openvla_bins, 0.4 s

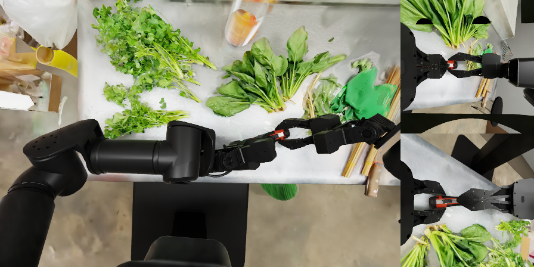R 265 4 734, -53 10 84, -26 -96 -5, 37. L 214 25 695, 69 -22 69, 27 96 4, 0. Camera 749, 2 4 -100

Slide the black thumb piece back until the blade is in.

128 128 128 128 128 128 0 114 133 100 128 128 128 0
